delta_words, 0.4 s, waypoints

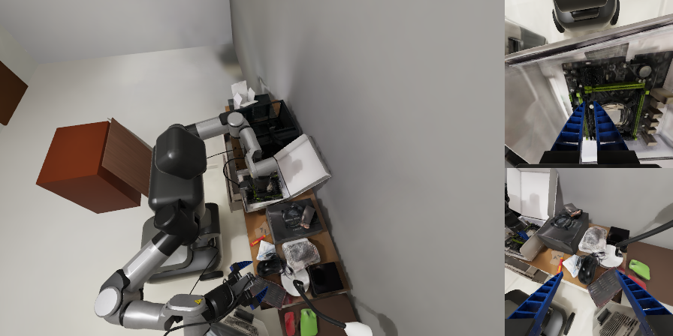R 18 920 42, 68 59 44, 55 0 -84, 102. L 46 1067 463, 0 100 -1, -11 1 99, 16. Camera 1120, 0 86 51, 100 0 0

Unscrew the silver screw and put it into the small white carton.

L right 2 down 3 away 4 tipaway 1 close 1
